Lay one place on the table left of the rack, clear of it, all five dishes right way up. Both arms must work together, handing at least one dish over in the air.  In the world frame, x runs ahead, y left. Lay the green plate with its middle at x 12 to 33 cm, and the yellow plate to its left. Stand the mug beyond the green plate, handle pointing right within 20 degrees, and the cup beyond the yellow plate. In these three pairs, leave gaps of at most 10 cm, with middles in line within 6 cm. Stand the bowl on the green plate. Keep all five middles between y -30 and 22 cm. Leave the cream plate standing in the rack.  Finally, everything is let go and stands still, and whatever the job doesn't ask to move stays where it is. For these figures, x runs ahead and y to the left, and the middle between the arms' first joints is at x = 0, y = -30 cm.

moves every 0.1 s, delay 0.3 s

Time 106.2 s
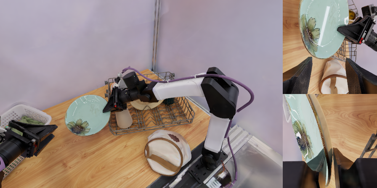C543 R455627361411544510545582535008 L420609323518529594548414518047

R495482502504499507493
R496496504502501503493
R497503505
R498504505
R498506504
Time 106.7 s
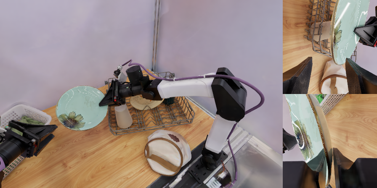C543 R454613358405530507530586541008 L420609323518529594548414518047

R499506504
R499506504
R499506504
R499506504
R499506503
R499505503
R499504502
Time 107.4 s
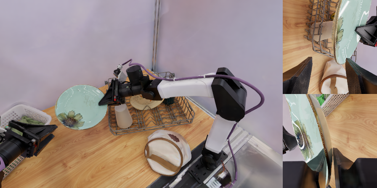C543 R454612358404528507529586541007 L420609323518529594548414518047

hold
hold
hold
hold
L501503509500501501500
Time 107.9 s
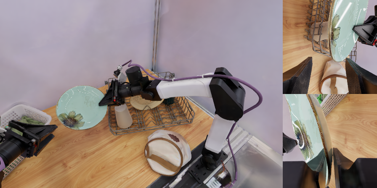C543 R453614359405530508531586540007 L420609323518529594548414518047

L502506518501501502500
L503508527502501503495
L505509530503500504495
L506506532503499504500
L503504532503498504500
L502502529503498504500
L502502526502497503500
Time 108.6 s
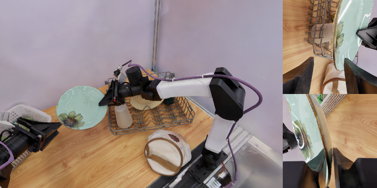C543 R453614359405530508531586540007 L421612329521529593549414516043

L502501520502497502500
L502500516502497502500
L501499512502498502500
L501499509501498502500
L501498506501498502485
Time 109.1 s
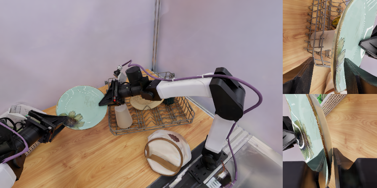C543 R453614359405530508531586540007 L422615338520528594550415515043

L501498505501498502485
L502499504500499501489
L502499504
L502499503
hold
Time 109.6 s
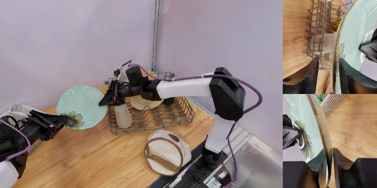C543 R453614359405530508531586540007 L422615340519528594551415515029

L500502500500499500472
L500502500500499500472
L500502500500500500483
L500502499500500500494
L501502499500500500494
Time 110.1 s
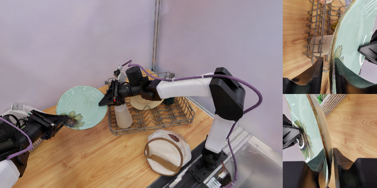C543 R453614359405530508531586540008 L422614341518527594551415515012

L501502499499500500494
R500499500501500500539 L500502499
R500499500501500500539 L500502499
R501500499501500500533 L501502499
R504510498499500496500 L502496499
R504511498499500496500 L502495499
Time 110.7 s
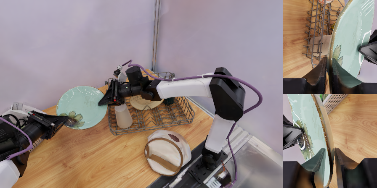C543 R453612359404528509529587541028 L422615341518528594551415516007

R504510498499500496500 L502495499
R504510498499500496500 L502495499
R515509498499500496500 L502495499
R526508498499500496500 L502495499
R540504501501499495500 L501494499
R548501504503498495500 L500493500
R550502507504498494500 L499492500503500501494
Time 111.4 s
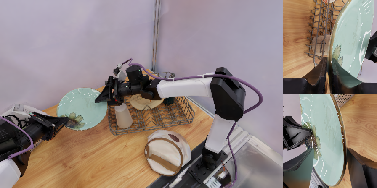C543 R453611359404527509528587542046 L422616341518530594550415517007

R548507511507496490500 L501494497502501501494
R546515514509494486500 L501496494501501500494
R540521515509493483500 L503496492
R538517518511492483483 L506499483499503499494
R539510518514491484483 L508502476498505498494
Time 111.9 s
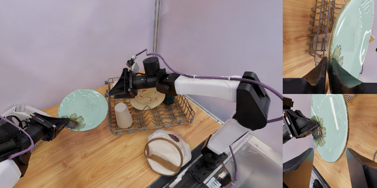C543 R469602362403524511526583550046 L423617341518531593551416518007

R534510514512492486488 L508501475498505498494
R537511515513492485500 L509503472497507497494
R538512515513491485500 L512506470496508497494
R534512513510492486500 L512505474497508496494
R536513516511492487500 L514508471496509495494
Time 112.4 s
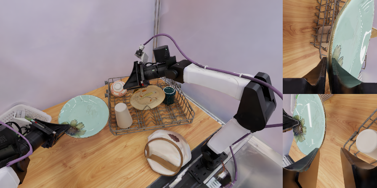C543 R481600371406532512532570564029 L424620336519534592551416521007

R536518516511490486500 L516509470496509495494
R532521514508491486500 L515508473497509495494
R533521518509491486500 L517509471496509494494
R534525518509490486500 L518510470496510493494
R531525516507491488500 L517509472496509493494
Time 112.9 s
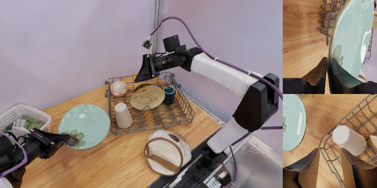C543 R494596380409539515534548581029 L426625326523540589551418524007

R533527519508491488500 L518511470495509492494
R533528519508490488500 L520512470495510491494
R529527518507491489500 L520510472496510491494
R530529521507490490500 L521513471496510490494
R529532521508489490500 L522514471496510489494
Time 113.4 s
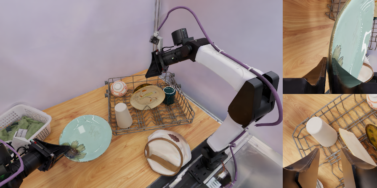C543 R505596389412545518532527591029 L428630317526546585552419528007

R527531521506489491500 L522513472496509489494
R527534523507489491500 L523514473495509489494
R525536523507488492500 L524515474496509488494
R523535521506489492500 L524514476496509488494
R519541522506489493500 L523518479496508487494
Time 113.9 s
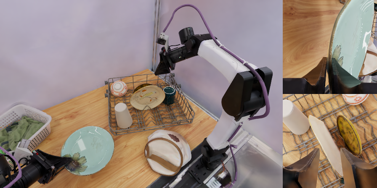C543 R516600400416550521527506596029 L430638309530551581552421531007

R514546521506488493500 L523519483496508487494
R511549521506488493500 L521520486496507487494
R504553517505490495500 L519522489497506487494
R499555511502492496500 L517521492498506487494
R496554505500494497500 L515518495499505488494
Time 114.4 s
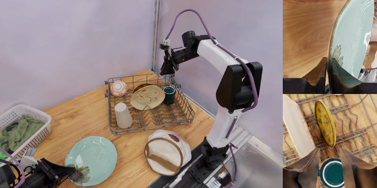C543 R524608411418554521517486598029 L433645303533556576553422534007

R494549504498495497500 L514513496500505489494
R494545503498496497500 L514509497501505489494
R495539500496497497500 L514505496501505489494
R495538497494498497500 L515505496500504489494
R496537497492499497500 L516504495500504488494
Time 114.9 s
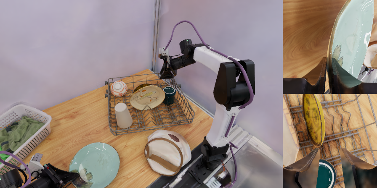C543 R524618417419554522509475596029 L434654302535558573552423536007

R496539496491499497500 L516505494500504488494
R497541494490500496500 L516505494499504488494
R497541493489500496500 L516505494499504488494
R497540493489500496500 L516505494499504488494
R498539493489501496500 L516504494499504488494
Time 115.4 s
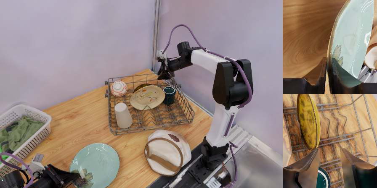C543 R521621419418552522507470595029 L434656302535558574553423535007

R501538492488501496500 L517503494499504487494
R502536491488501496500 L517501494499504487494
R503533491488501496500 L517500494499504488494
R503533491488501496500 L517500493499504487494
R503533491488501496500 L517500493499504487494
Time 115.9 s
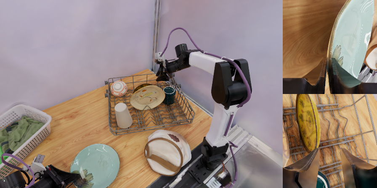C543 R519624419418552522506468595029 L433658302535557574553423535007

R503531490488501496500 L517499493499504488494
R502521491491501497500 L515496495500504489494
R501509493494501499500 L512493496501503491494
R500500496 L510493497501503493494
R500498498 L507494498501502495494
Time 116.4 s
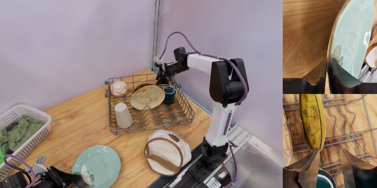C543 R520631419419556519505475597029 L435659301538558573551422536007

R500498499 L503496499501501497494
R500497500 L501498500
R500497500
R500497500
R500497500 L498500501
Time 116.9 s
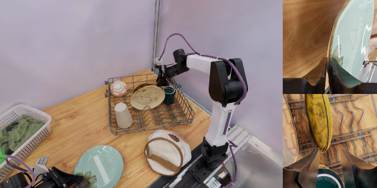C543 R520633417420557517506479598029 L438658300544554572546418533007

R500497500 L498500501
R500498500
R500498500
R500498500
R500497501
R500497501
R500497501
R500497501
R500497501
R499497501
R496498500 L499502501
R493498500 L499503501
R492498501 L499504501
R490499501 L499506500
R489501501502499500500 L500507500
R490502501 L500507500
R490504502 L501508499
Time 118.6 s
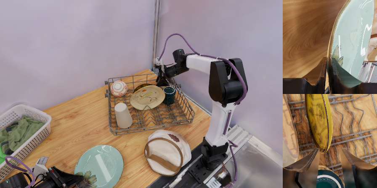C543 R519633417420557517506480598029 L438658301544553572546417533007

R491506502 L501509498
R492506503 L502509498500500500494
R492508504 L502510498
R492510505 L502509498
R493512505 L501508498
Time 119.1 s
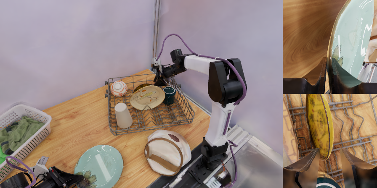C543 R516632417419556517505478597029 L437659301544553573546417533007

R493515505499502498500 L502508498501500500494
R493517506499502497500 L502508499
R494518506498502497500 L502508498
R493520507498502497500 L502508499
R493521507498502497500 L502507499501501500494
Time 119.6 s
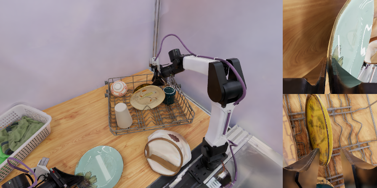C543 R513631417418554517504477597029 L437661301543553573546417533007

R494520507499502497500 L503507498
R493520507499502497500 L503508498
R493520507499502497500 L503508498
R494521507498502497500 L503507498
R496520506498502496500 L503508498
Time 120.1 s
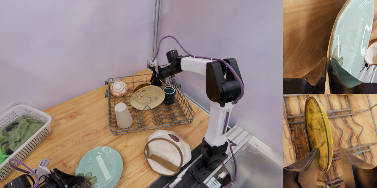C543 R511633418418554517504477597029 L437663301543553573546417533007

R498518505498502496500 L503508498
R499515505499502497500 L503510498
R499514505499502497500 L504510497
R499514505499502497500 L504510497
R500513504499502497500 L503510498
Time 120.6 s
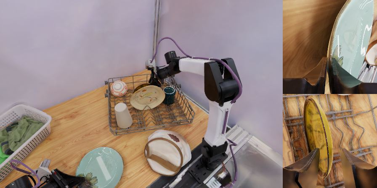C543 R509635418418554517504477597029 L437665301543553573546417533007

R500509502 L503511498
R501503502 L503512497
L503514496
L503515495
L502517494
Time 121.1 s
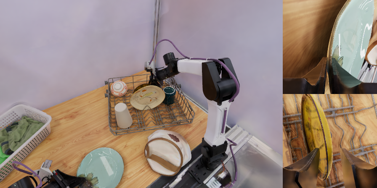C543 R509638419420557518506478597029 L437667302544551574546416530007

L502519493497499501494
L502520493496499502494
R500500500 L500500500500500500494
L500500500500500500494
hold
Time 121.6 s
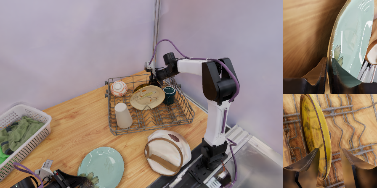C543 R509638420420557518506477597029 L438668303546547575545414526007

hold
R500500500500500500470 L500501499499500501518
R500500500500500500470 L500501499499500501518
R500500500500500500482 L500501499499500501515
R500499501500500500492 L496507499498498504500
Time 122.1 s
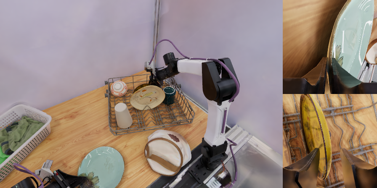C543 R509638420420557518506477597023 L438668303547546575544414525007

R500499501500500500492 L495508499497498505500
R500499501500500500492 L495507499497498505500
L495507499497498505500
R500494500501500500492 L493507498498498504500
R500489499502500501492 L492507496498499504500
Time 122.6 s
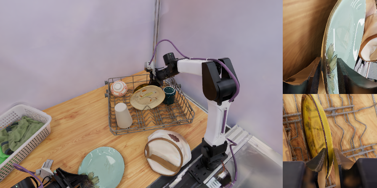C543 R509639419420557518505478597008 L439666303550543575541412523023

R501479497504500501492 L489506494498499503500
R501468496505500501492 L486506491498499503500
R502455493509500502492 L484504489498500503500
R502441491512500503492 L484503487
R499427491514501505492 L487498487
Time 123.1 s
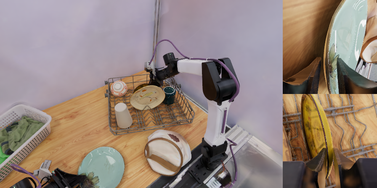C543 R509639419420557518505478597008 L437667303548544576542413524023

R496416491515501507492 L491494487
R494427491512500507492 L497495490
R491437491509499507493 L498493492
R482447493504500507494 L498488494
R474446497501501508494 L497482494
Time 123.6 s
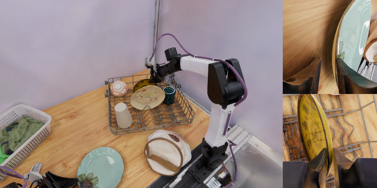C543 R509627419420555525507468594007 L430666299545547576544414527023

R467437502501503510493 L496476495
R473447504502502509493 L499481496
R466457502494505509493 L500477497501501498500
R458463500487507510493 L500473499501500497500
R451464495482508510493 L499467503502499497523
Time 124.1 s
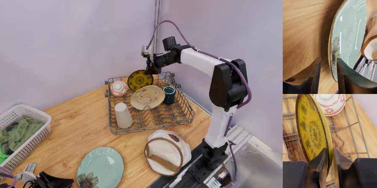C543 R502611418417549526510467594007 L427661298544548576546415527023

R451462487481508511493 L498464507504498498523
R467468485484508509493 L501472506502498496517
R473473481483509509493 L502473509502498494500
R473477477481509509493 L502471512502497493500
R479479483486507508493 L503476511502498494500
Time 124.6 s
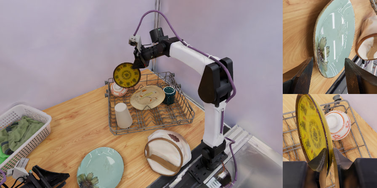C543 R485603416414546523518485597007 L425651299542547578549416525045

R476479477485506508493 L504472514503498495500
R476479474483507509493 L504470517504497496500
R481479481488506508493 L503475515504498496500
R479481475486506509493 L500472518505497498500
R478483471484506510493 L498471521505496498500
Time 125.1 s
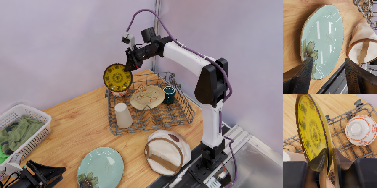C543 R476602408414547519526510596007 L424643301539545580545415526046

R483483478488505509493 L499476519504497499500
R482481472488505510493 L499474521505496500500
R480474469488506513493 L497473522505495500500
R484472475491506512493 L497477519504496500500
R483470469490506514493 L496474522505495500500
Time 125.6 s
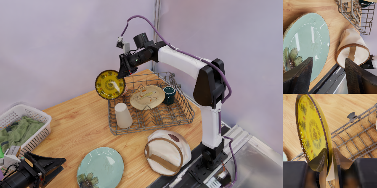C543 R469606398414549512532534588007 L425635306538541583542413524046

R481467468490507516493 L496473523506494500500
R486466474493506516493 L498477520505495500500
R483467471491506517493 L498473522506495501500
R481467470490507518493 L497470524507494501500
R484467475493506517493 L497473522506495501500
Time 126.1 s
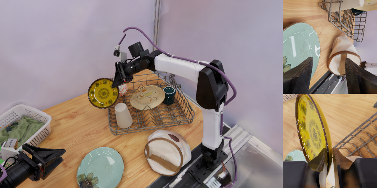C543 R463612386413549508537554576007 L426628311534538586540411524046

R483468471491506518493 L497472523507494501500
R481466471491507519493 L497471524507493501500
R485466476493507518493 L497474522507494501500
R485464476493506518493 L498473522508494501500
R486461481495506519493 L496474520508494502500
